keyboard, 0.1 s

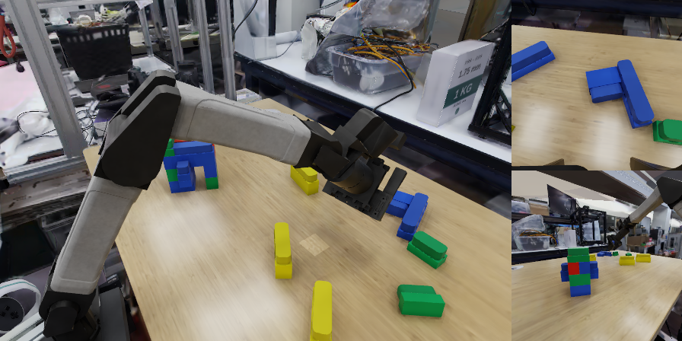R 195 435 505, 53 66 53, 69 2 -73, 74. Camera 514, -3 55 83, 100 5 0

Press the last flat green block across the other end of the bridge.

> d8 f2 s10 e1 x1
